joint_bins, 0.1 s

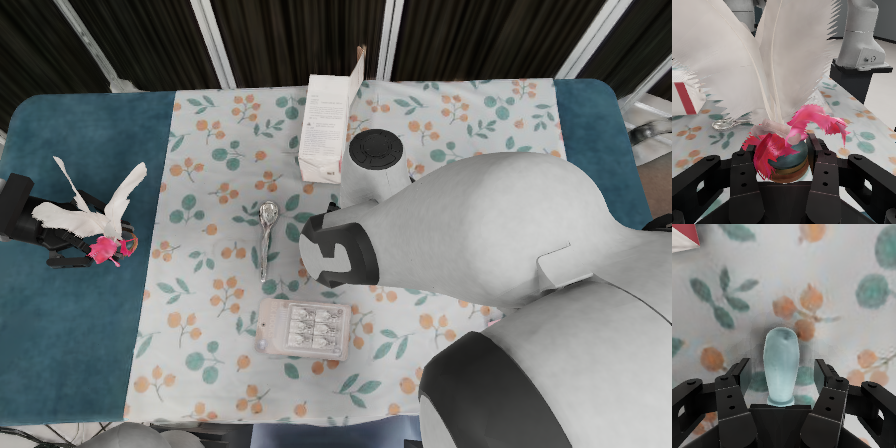R joints 29 22 -3 -137 3 159 -11, 452 -33 28, 1 0 -100, -19 -98 0, 56. L joints 43 29 2 -120 -39 84 116, 362 381 136, -7 -94 -32, -100 7 0, 40. Camera 152 -10 844, 36 3 -93, 9 -100 0

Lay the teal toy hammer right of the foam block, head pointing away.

128 128 128 128 129 128 128 45 128 128 128 128 128 128 128 0
